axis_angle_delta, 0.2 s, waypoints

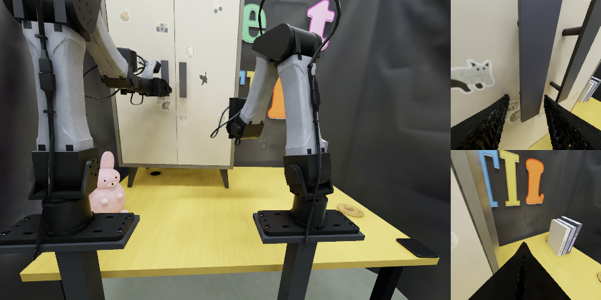R 457 -197 363, 88 -47 -1, -47 -88 0, 0. L 512 167 484, 87 -49 -5, -49 -87 1, 56. Camera -307 -13 447, 96 -11 -26, -10 -99 5

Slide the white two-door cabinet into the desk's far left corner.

right position: -0.1 -0.3 0.0; rotation: -0.25 0.16 -0.96 1.0; gripper: 0.1
left position: -0.2 -0.4 0.4; rotation: -0.05 -0.68 -0.73 1.5; gripper: 5.6
